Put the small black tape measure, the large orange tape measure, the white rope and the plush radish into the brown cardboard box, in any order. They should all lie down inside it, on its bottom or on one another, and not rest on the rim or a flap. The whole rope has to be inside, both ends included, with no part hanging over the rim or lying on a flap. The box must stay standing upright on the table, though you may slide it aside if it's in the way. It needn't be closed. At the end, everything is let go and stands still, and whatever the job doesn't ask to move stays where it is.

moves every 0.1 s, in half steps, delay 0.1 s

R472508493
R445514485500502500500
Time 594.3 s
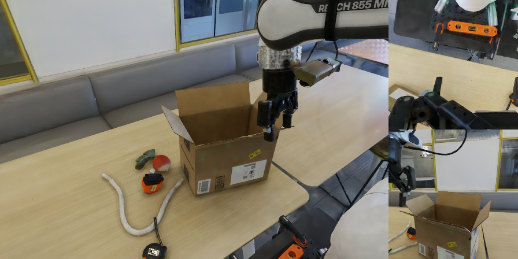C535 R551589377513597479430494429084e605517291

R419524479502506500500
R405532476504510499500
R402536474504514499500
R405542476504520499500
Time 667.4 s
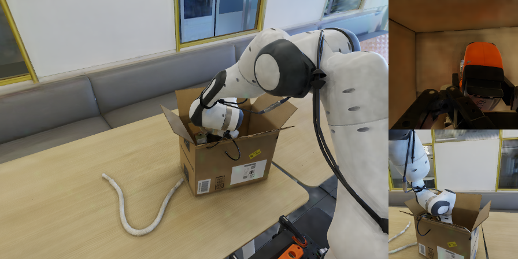C535 R509681444478596483471510595048e553538373

R500504498
hold
hold
hold
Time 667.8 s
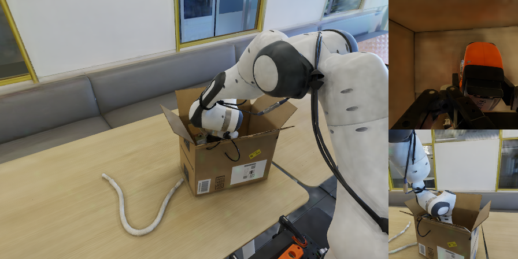C535 R509682444477596483471510595048e553539374

R501498496
R503498495
R503498495
R503500493
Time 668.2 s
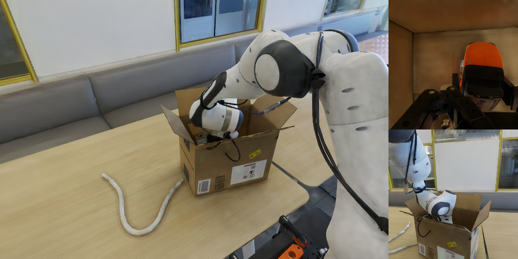C535 R509682444476596483471509595048e554539374

R503498493
R503498493
R503496495
R502496498
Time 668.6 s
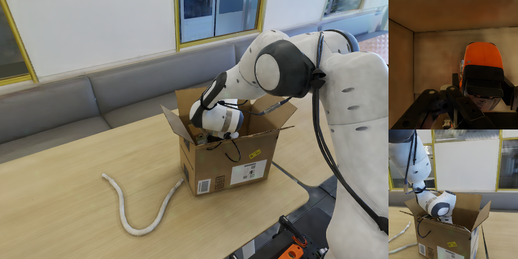C535 R509682444476596483471510595048e554539374

R502494498
R502494498
R502494498
R500496498
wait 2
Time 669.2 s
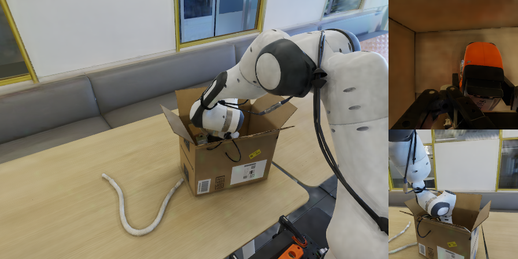C535 R509681444476596483471509595048e554538374

hold
hold
R500502500500500500527
R500502500500500500527
R500500500500500500527
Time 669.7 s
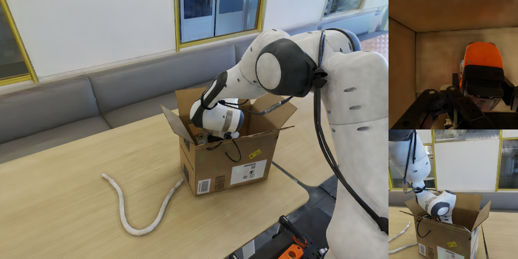C535 R509681444476596483471509595051e554538373

R500502500500500500520
R502506498500500500512
R502508498
R502508498
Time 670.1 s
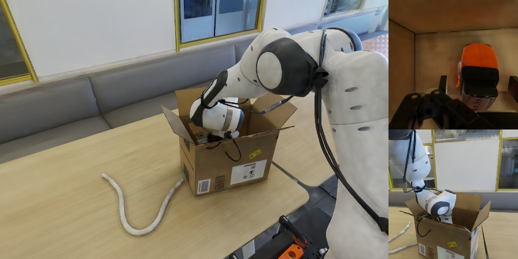C535 R509680444476596484471509595074e554538373

R502508500
R500506502
R500506502
R499504504
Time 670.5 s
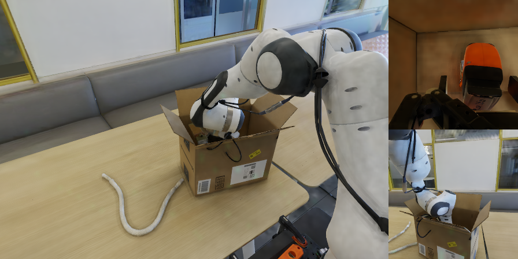C535 R509681443476596484471509595074e555537373

R498504502
R498504502
R498472502
R498438502
R498390498500492500500
R499350492502486500500
R501324484502476502500
R506316475504470501500
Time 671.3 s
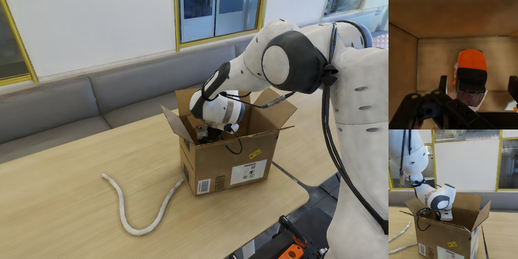C535 R507669445474595485467506594074e557532369

R510322466506462501500
R511332459508456501500
R508350454510450500500
R504362453510448500500
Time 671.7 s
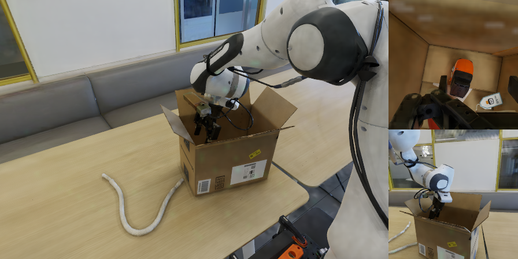C535 R504643444473595485451500587074e563522358

R499374447512446500500
R492382444512446498500
R483390438513446496500
R478396433515446495500
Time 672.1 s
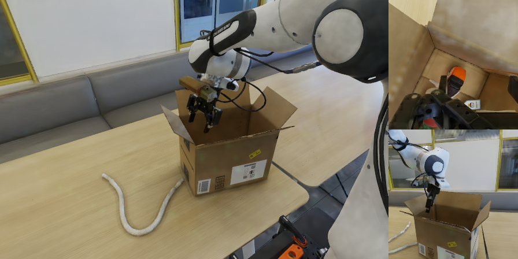C535 R500624438474595485430492571074e567517348

R469406428515446493500
R464414423517448493500
R464430423515450491500
R465444425514454489500
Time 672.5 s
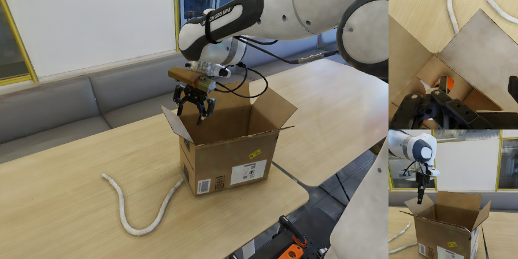C535 R491611428476596486414486548074e570513340

R479460439512462490500
R480472443512464490500
R478478441512462488500
R483482446510466488500
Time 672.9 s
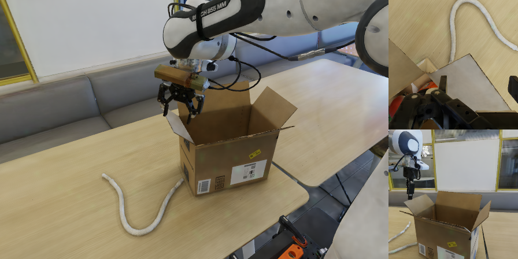C535 R482605418480597488406484528074e570512335

R476486443512466488500
R469490440512464490500
R475492450512466490500
R471500448512464490500
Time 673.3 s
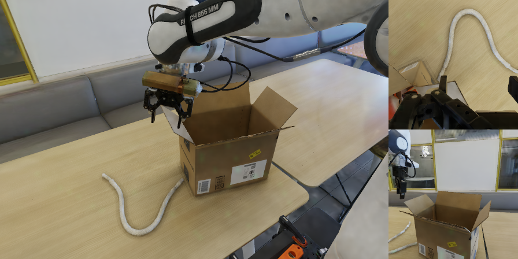C535 R474604408483598489402484510074e569512333

R467508451512462490500
R473510460513468492500
R467522461513466492500
R461534464515464491500
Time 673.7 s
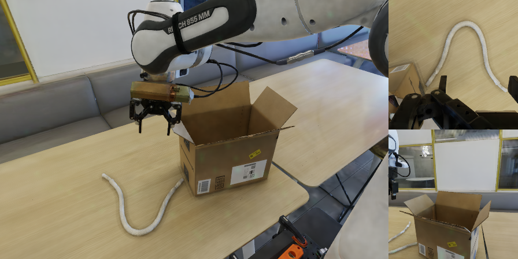C535 R467604399487599490401486491074e568512332

R465536472513466492500
R461546472513464492500
R459554475513462494500
R465550484513466494500
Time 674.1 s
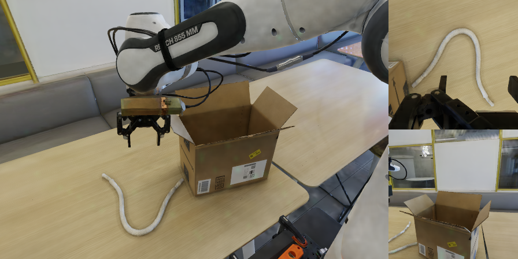C535 R460610391490599492404488473074e564513332

R465558484513466494500
R465564484513464492500
R467560487511466494500
R468566489511466494500
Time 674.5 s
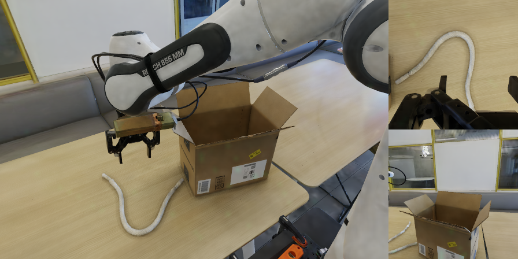C535 R455618386492600494410491458074e560514334

R466572492511466494500
R466578492513466492500
R466584492511468492500
R466588494511470492500
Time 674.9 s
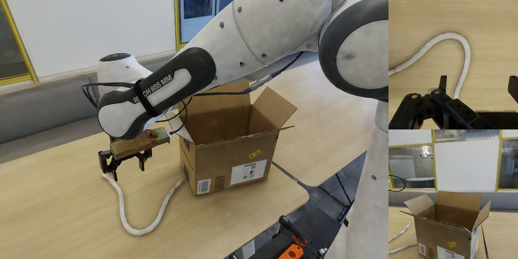C535 R449630381495600496419494441074e553518338

R465588498509472494500
R471566507509478494500
R473566509508482497500
R474568513508484497500
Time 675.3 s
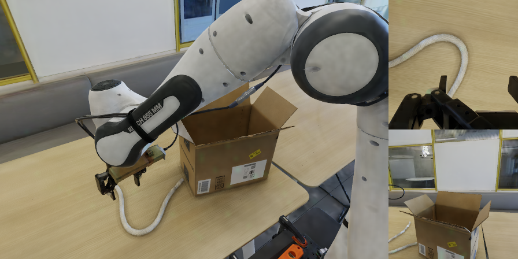C535 R446643377498600498427497431074e546522341

R476570512508486497500
R476566512508488497500
R480558514508492497500
R483548517508494497500
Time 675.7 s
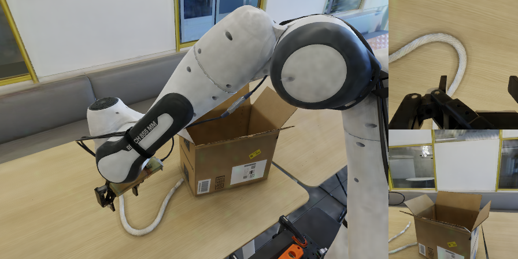C535 R444654376499600499432498427074e541526344

R485538521508496497500
R488530522508498497500
R490524522508498499500
R490520522508498499500
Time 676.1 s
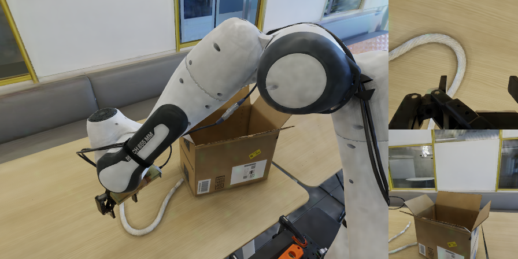C535 R443660375499600499433498426074e538529346

R492518522508498499500
R492518522506498497500
R492518522506498497500
R492512522508498497500
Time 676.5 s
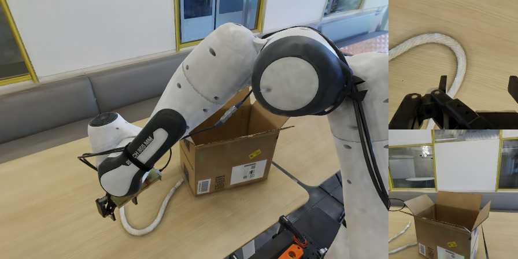C535 R442663375499600498434498425074e536531347

R492508522508498499500
R494502521508500499500
R494500521508500499500
R496498521508500499500
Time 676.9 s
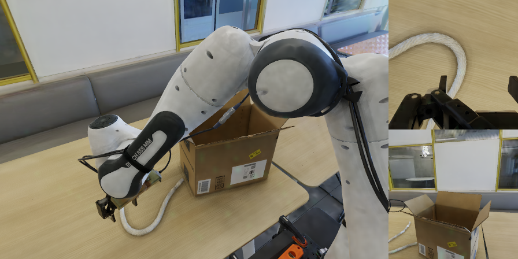C535 R442665375499600498434498425074e536532347

R496498521508500499500
R495500517
R496500511
R497502505
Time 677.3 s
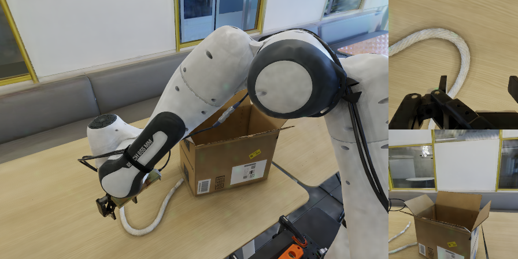C535 R442664377499600501434501425074e535532347

hold
hold
hold
hold
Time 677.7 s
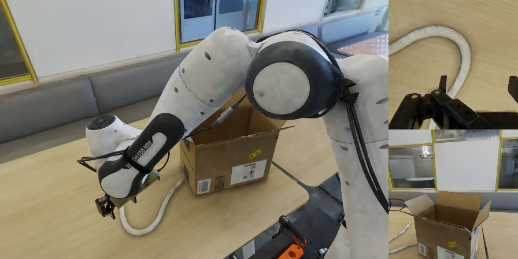C535 R441665378499600502434501425074e535532347

hold
R504526499500498498482
R506556501500498498482
R504584501500498498485
R500598502500498500494
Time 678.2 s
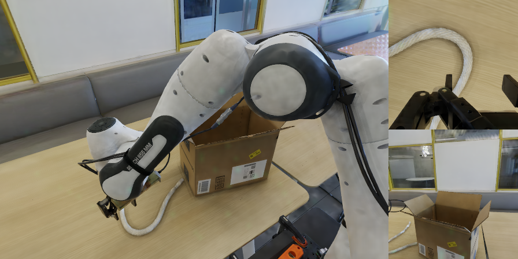C535 R442668378501600502434502425059e533534348

R496598503
R492572503
R490558504
R489544504
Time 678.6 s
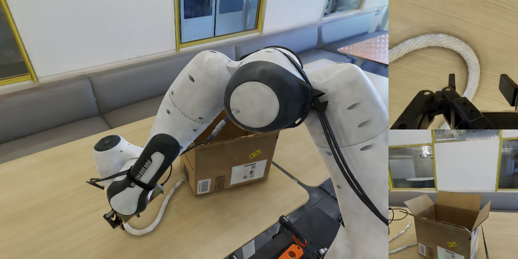C535 R443682378502600502435502424056e528540350

R490538502
R492536501
R492530501
R492526501
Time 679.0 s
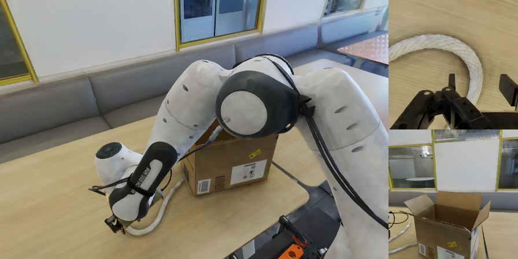C535 R443688378502600502435502424056e526544352

R492522503
R494520503
R494520501
R494520501
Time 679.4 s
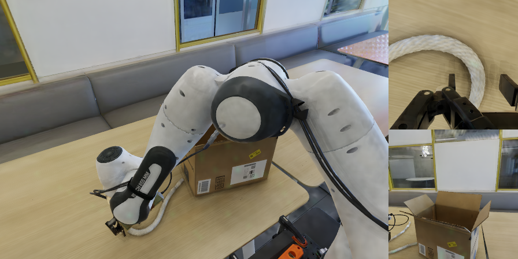C535 R443691378502600502435502424056e524546352

R494514501
R494510501
R494504501
R496502501
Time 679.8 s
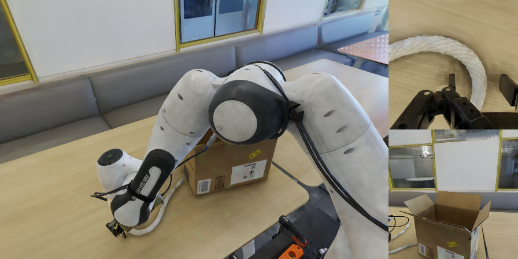C535 R442693378502600502435502424056e523548352

R496500501
hold
hold
hold
hold
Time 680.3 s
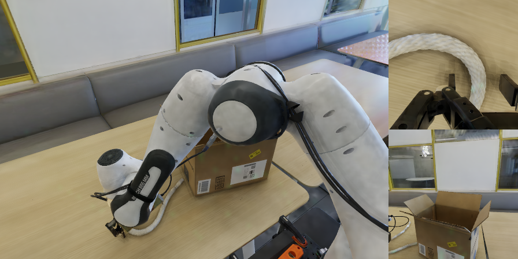C535 R442693378501600502435502424056e523548353

hold
hold
hold
R502500500500500500460
R502500500500500500460
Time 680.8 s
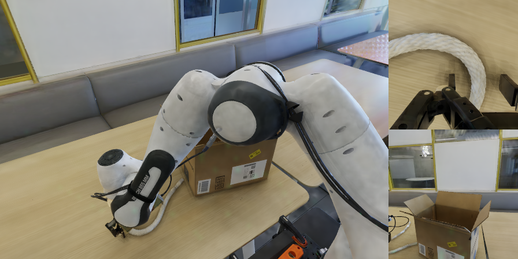C535 R442693378500600502435502424054e523548353

R502500500500500500460
R502500500500500500460
R502500500500500500465
R502500500500500500473
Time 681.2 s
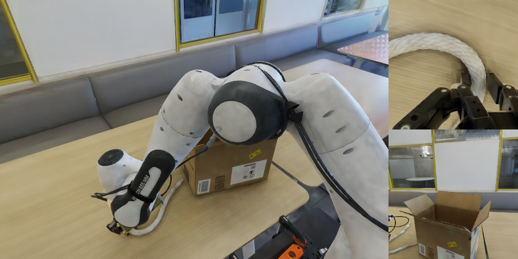C535 R442693379500600502435502424023e523548353

R502500498500500500482
R502500498498500500484
R502500498498500500484
R502500498498500500484
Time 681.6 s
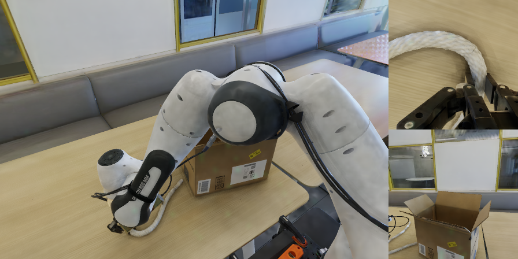C535 R442693379500600502435502424016e523548353

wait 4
R502466498
R502434498
R503388495500504500490
R505348495500506498490
R511324492499512496490
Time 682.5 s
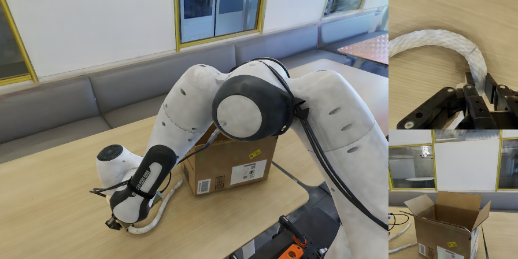C535 R440687379499600503434501424016e526544352

R514360489497512496490
R518362487497514496490
R522364484495520497490
R523350482495526497490
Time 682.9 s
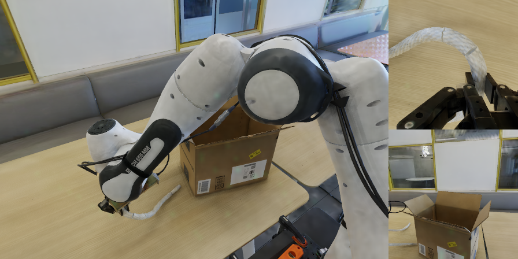C535 R440666379499600503431502428016e534533347

R527334479496532499490
R530324476498536498490
R536324473498542498490
R540326471498546498490
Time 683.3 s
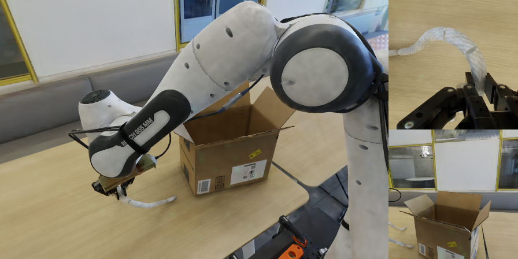C535 R441644379499600503420501440016e542524341

R541330469496550499490
R539332467496550499490
R539332467496552501490
R535330470496552501490
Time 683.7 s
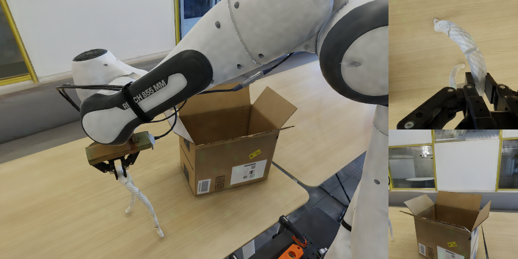C535 R446621377500600504408501461016e553517334

R536330473498552502490
R535328478498552502490
R538330483499552504490
R538332487497552507490
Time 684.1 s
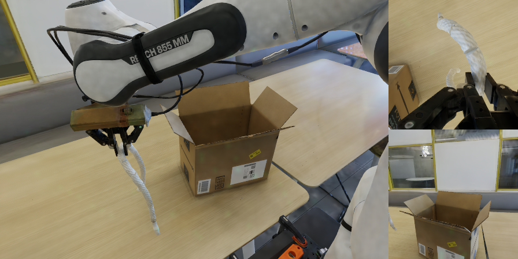C535 R452597375499600506401500486015e563512327

R541334493497552507490
R546334496495552509490
R549338504495552509490
R555340511495550507490
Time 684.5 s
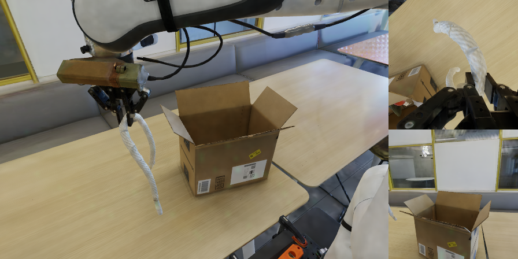C535 R458574376497600508401496513015e571510323

R561346522495550507490
R564352532495550507490
R571364547495552505490
R577374560497552505490
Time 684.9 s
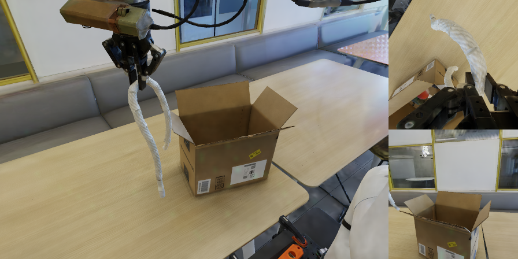C535 R468553381495599510408492538015e576510321

R572400563497546505490
R565420562496538503490
R561436558496534503490
R542454542498524500490
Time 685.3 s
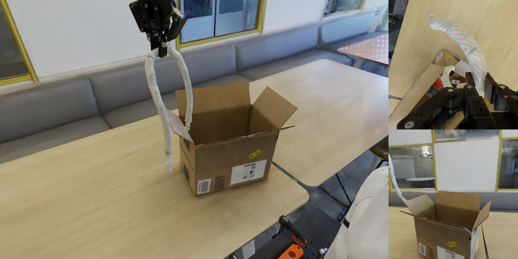C535 R479540391495599511419489558015e577509321

R542460543498524500490
R545462549498526500490
R553462560498530500490
R543466551498524500490
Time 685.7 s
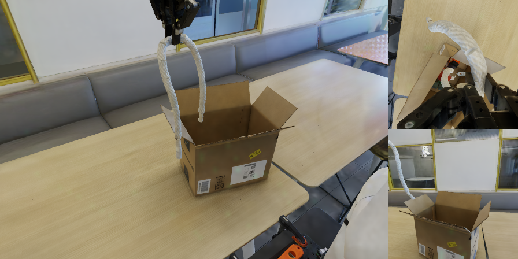C535 R486535399495599512428488568015e578509322

R544470555498524500490
R544472557498526500490
R550474566498528500490
R540476554498522500490
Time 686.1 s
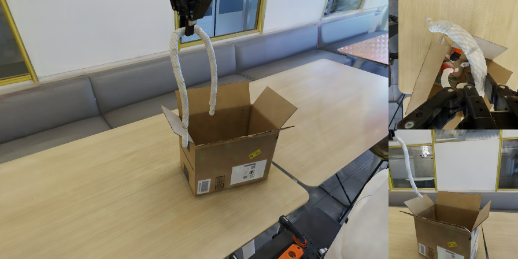C535 R494533408495599512438487577015e578509324

R540478556496522501490
R543480560496524501490
R548480567496526501490
R538482554496520501490
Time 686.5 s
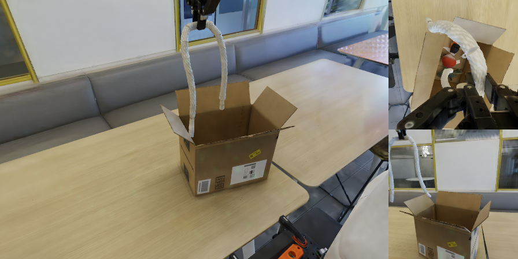C535 R501532417495599513448486584015e578510326

R538484556496518501490
R538484558496518501490
R544484567496518503490
R534486553496514503490
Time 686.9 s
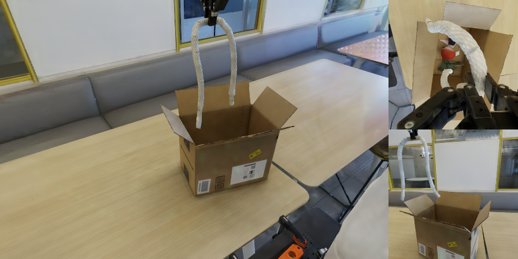C535 R508532426496599513455486588015e577510329

R534488555494514503490
R533488559494512503490
R536488569494512503490
R526488554494508503490
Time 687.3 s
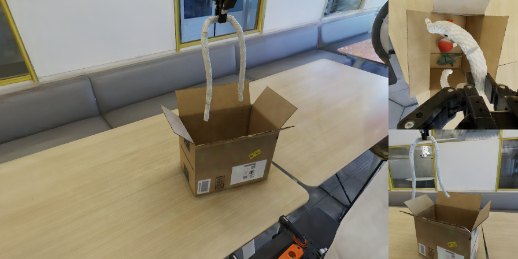C535 R517532437497599514465486592015e575511334

R526488556494504503490
R526488556495502505490
R528486556495502505490
R528486554495500505490
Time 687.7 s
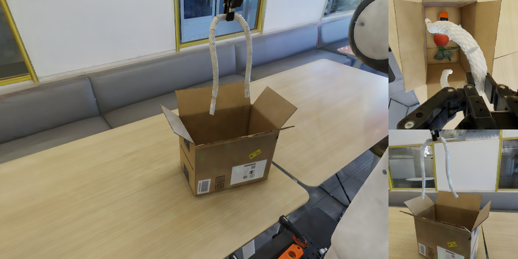C535 R523533446497599514470486594015e573512339

R514486536494498503490
R507484527496496503490
R502482522496496503490
R501480520496496503490
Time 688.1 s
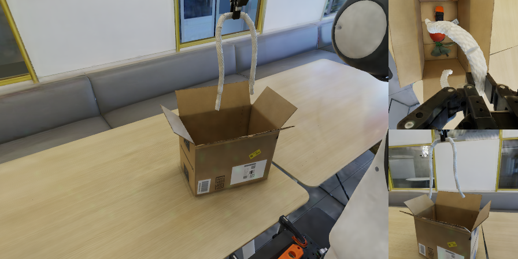C535 R528533453498599513472487595015e572514345

R503480520497496505490
R503482518497496505490
R501484516496494503490
R498486511494494503490
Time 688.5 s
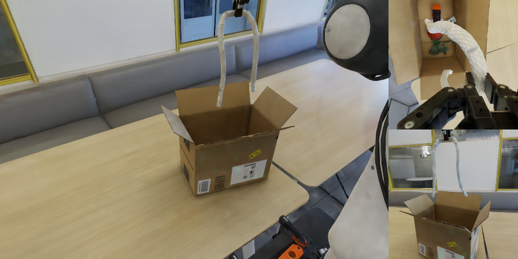C535 R530532456497599514473486595015e571516348

R492490503496494503490
R487494496496496503490
R486494492496494503490
R486492492497494505490
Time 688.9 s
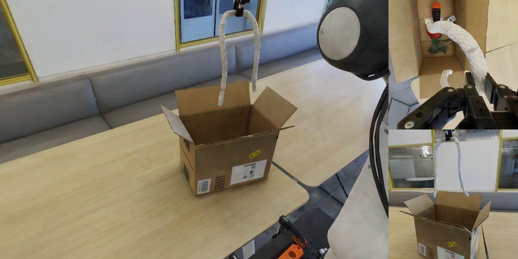C535 R531532458498599513473487595015e570516350

R486490490497494505490
R486490490497494505490
R488490492496496503490
R488490492496496503490
R491492493
R493494497
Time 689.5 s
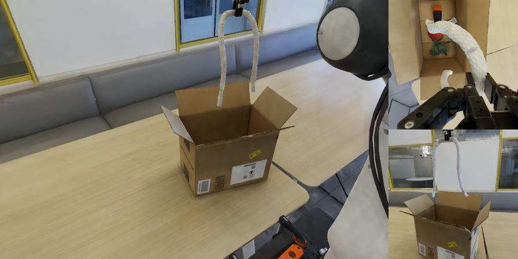C535 R530532457496599512473488595015e570517350

R496496501
hold
hold
hold
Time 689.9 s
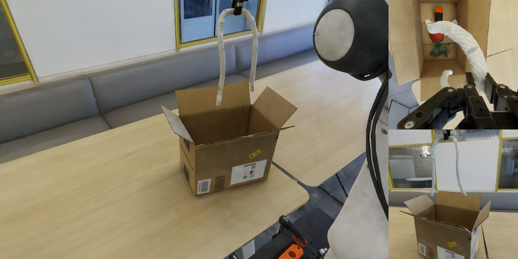C535 R529531457496599511472488595015e569517351

hold
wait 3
R502530498495500497490
R504560497491500493490
R504562497492500491490
